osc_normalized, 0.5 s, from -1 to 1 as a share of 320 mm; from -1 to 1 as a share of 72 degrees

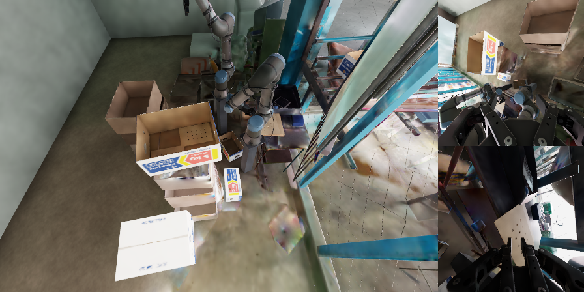R 154 -114 61, 69 -46 -56, 32 -50 81, 25. L -166 515 697, -23 -47 -85, 11 86 -51, 88. Camera -566 -970 1300, 19 49 -85, 91 -42 -4

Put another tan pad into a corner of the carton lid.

[-0.028, 0.009, -0.016, -0.132, 0.016, 0.207, 0.41, 0.000, 0.000, 0.000, 0.000, 0.000, 0.000, -1.00]
